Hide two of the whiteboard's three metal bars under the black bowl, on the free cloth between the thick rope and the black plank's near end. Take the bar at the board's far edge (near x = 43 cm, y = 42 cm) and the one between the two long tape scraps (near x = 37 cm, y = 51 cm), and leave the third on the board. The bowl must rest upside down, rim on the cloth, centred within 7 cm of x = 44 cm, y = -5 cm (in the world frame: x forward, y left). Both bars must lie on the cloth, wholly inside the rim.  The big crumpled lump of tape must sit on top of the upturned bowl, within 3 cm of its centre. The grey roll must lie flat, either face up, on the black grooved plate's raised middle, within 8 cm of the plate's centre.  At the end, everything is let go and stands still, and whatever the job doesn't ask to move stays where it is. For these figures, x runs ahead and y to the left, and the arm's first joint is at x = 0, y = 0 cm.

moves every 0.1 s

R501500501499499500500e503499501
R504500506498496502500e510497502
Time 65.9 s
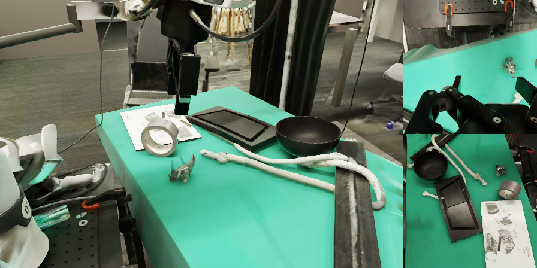C531 R488566374485599495477501597080e386470346

R508500513496492503500e522494505
R513500522493487505500e538491510
R520501532489481507500e554490516
R524503542487477510500e569490523
R527507552485473512500e582493532
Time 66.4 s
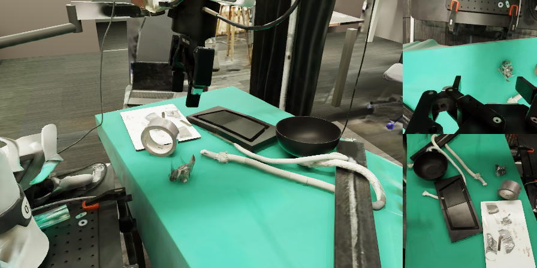C531 R491568383482597483460509591080e397469349

R528513562484471514500e590499541
R527520571483469515500e595508550
R524527579483467515500e596518559
R519535585483467515500e593528566
R513541589484467515500e586539571
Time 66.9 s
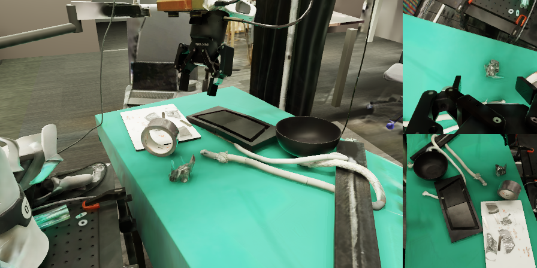C531 R496577410481588457426516566080e424472366

R505546589485468515500e577549575
R498550587486470514500e566557576
R492551581486473513500e555563574
R487551574487475512500e544566570
R485549566489478511500e533566564
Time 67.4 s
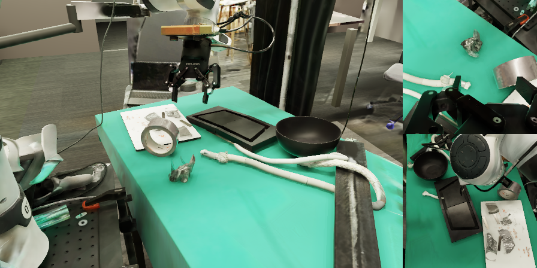C531 R489598440488577438406511532080e444488390

R484545556491482510500e524563556
R486538545492486509500e517556546
R490528534493489507500e511547536
R496516523495492505500e508534524
R502505515497496503500e505522514
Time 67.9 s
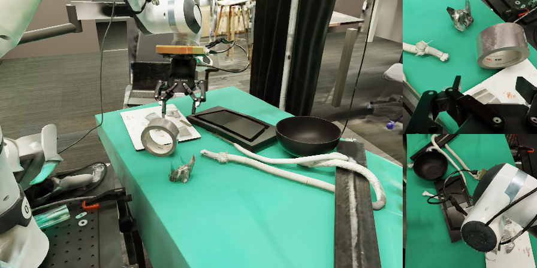C531 R481612453492571430401504516080e449504404

R506497508498498502500
R507493505
R507493503
R505494502
R505495501
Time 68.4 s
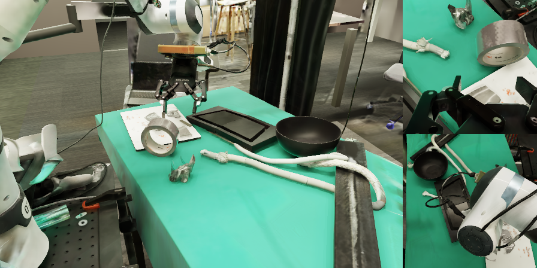C531 R482612454492570429401503515080e449507406

R504496502
R502498502
hold
hold
hold
